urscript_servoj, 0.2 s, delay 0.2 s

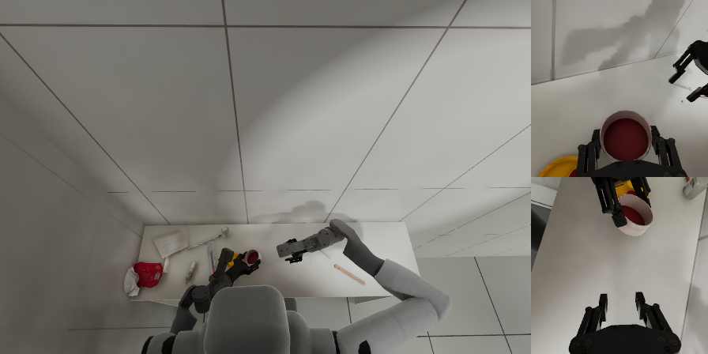R joints 58 69 -75 -118 19 19 58, 307 -126 93, -2 53 -85, 95 28 15, 38. L joints 32 28 20 -130 -34 27 -5, 299 14 60, 62 -68 -39, -54 -73 41, 63. Camera 60 -14 1192, 48 -3 -88, -3 -100 2
servoj([1.0172, 1.2016, -1.3067, -2.0527, 0.3241, 0.3278, 1.0151]) # right
rq_move(121) # right
servoj([0.5587, 0.4921, 0.3469, -2.2688, -0.5965, 0.4673, -0.0801]) # left
rq_move(34) # left

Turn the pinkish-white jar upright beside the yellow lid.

servoj([1.1519, 1.0820, -1.3885, -2.0997, 0.0653, 0.5093, 1.2379]) # right
rq_move(122) # right
servoj([0.4673, 0.5264, 0.5373, -2.2784, -0.3171, 0.5179, 0.0353]) # left
rq_move(80) # left
